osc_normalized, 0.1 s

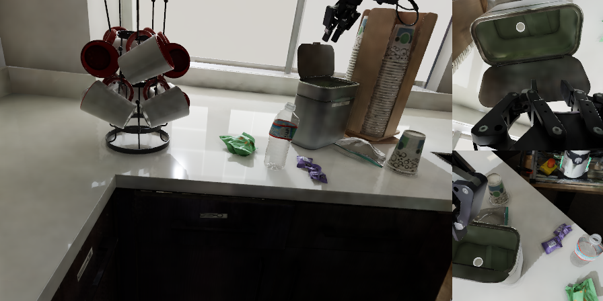R 631 -319 355, 30 -7 -95, 22 98 0, 40. Camera 150 646 385, 61 -67 -41, -70 -70 11

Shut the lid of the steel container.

[0.119, 0.012, 0.014, -0.002, -0.042, 0.026, 0.10]
